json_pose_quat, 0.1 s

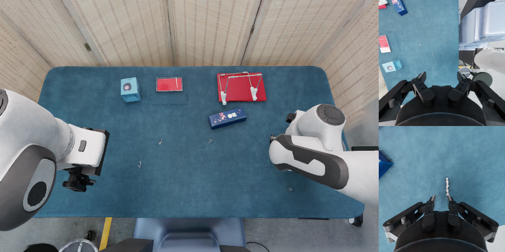R 483 -358 65, 0 -1 -100, -33 -95 1, 32. L 331 245 321, 1 -1 -100, -100 1 -1, 85. Camera 233 -13 866, 38 3 -92, 7 -100 0
{"right": {"position": [0.483, -0.358, 0.065], "rotation": [0.006, 0.986, -0.165, 0.000], "gripper": 0.032}, "left": {"position": [0.331, 0.245, 0.321], "rotation": [0.001, -0.703, 0.711, -0.007], "gripper": 0.085}}

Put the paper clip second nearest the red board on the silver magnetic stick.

{"right": {"position": [0.483, -0.307, 0.083], "rotation": [0.001, 0.976, -0.216, -0.001]}}
